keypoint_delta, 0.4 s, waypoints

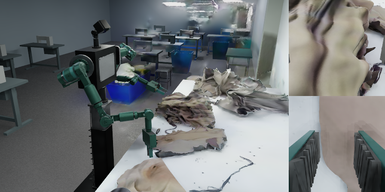R 39 964 1481, 6 98 -17, 33 -18 -93, 28. L 184 767 2207, 87 37 -33, -35 -3 -94, 80. Camera 1015, 0 34 94, 100 0 0

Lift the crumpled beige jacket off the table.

R503515503501500496499501505 L502498501499499501499499501
